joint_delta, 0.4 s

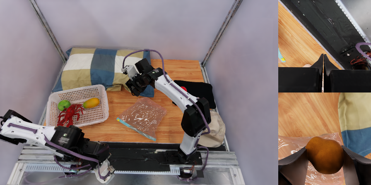R joints 36 102 93 -46 -15 -19, 337 -24 188, 29 52 -80, 86 -50 -1, 55. L joints -102 61 64 -71 0 32, -25 106 201, -10 -38 -92, -72 66 -20, 0. Camera -149 -38 919, 54 -1 -84, 2 -100 2

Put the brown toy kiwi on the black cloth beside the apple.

R436455440539533518459
